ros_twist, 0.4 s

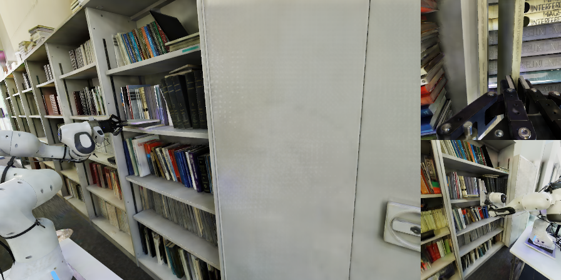R 584 315 486, 100 -6 -1, 1 -1 100, 10. Camera -116 -828 621, 78 58 -22, 58 -81 -9

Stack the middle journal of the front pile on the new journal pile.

twist: {linear: {x: -0.093, y: -0.124, z: 0.103}, angular: {x: 0.00, y: -0.01, z: 0.03}}
gripper: {position: 0.000}
